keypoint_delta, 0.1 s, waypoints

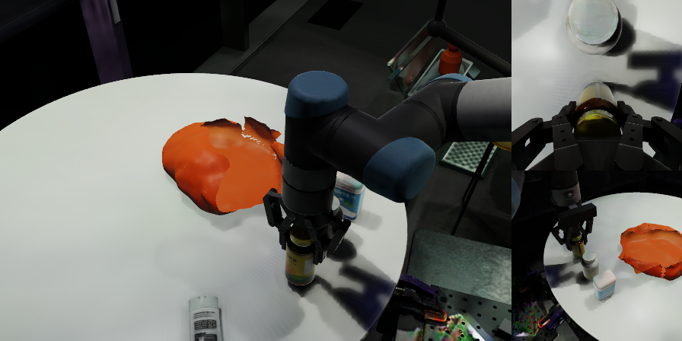R 73 659 568, 0 100 0, 85 1 -53, 47. Camera 736, 0 66 75, 100 0 0

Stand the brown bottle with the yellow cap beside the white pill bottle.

R499504500534501478466501520
